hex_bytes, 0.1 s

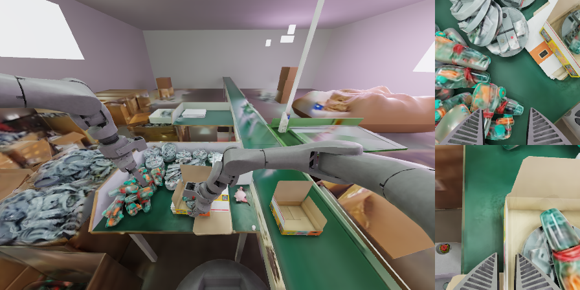R -123 610 342, -43 90 11, 9 -8 99, 21. L -367 461 411, 5 99 11, 77 3 -64, 58. Base. Camera 653, 0 54 84, 100 0 0

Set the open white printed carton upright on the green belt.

800800800800800800F968008008008008008007FE800800800
